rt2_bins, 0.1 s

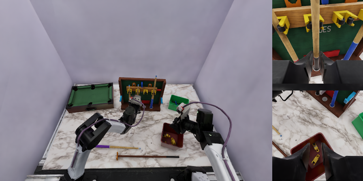R 257 -231 181, 66 58 -48, 66 -75 -1, 31. L 472 -29 134, 97 -25 6, -25 -97 -3, 13. Camera -96 -5 840, 68 -2 -73, -2 -100 1

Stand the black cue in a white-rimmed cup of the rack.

0 128 128 128 128 128 128 164 130 127 133 126 127 129 255
